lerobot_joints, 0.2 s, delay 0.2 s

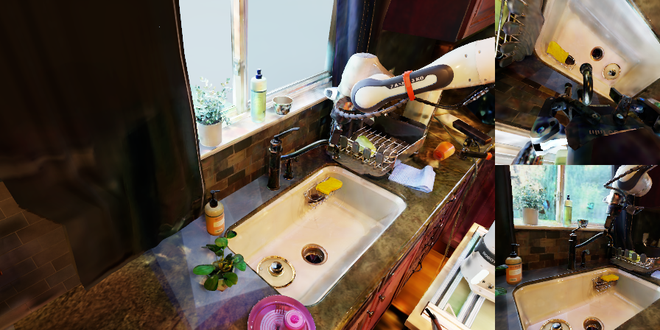R joints 8 3 1 -116 5 129 -29, 597 115 249, 14 10 -98, -57 82 0, 90. Camera 35 1016 880, 61 -53 -58, -66 -76 0
{"j1.pos": 8.1, "j2.pos": 3.3, "j3.pos": 1.4, "j4.pos": -115.5, "j5.pos": 4.6, "j6.pos": 128.6, "j7.pos": -29.4, "grip.pos": 100}

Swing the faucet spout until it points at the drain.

{"j1.pos": 7.8, "j2.pos": 3.8, "j3.pos": 0.8, "j4.pos": -114.8, "j5.pos": 4.8, "j6.pos": 128.5, "j7.pos": -30.5, "grip.pos": 35}
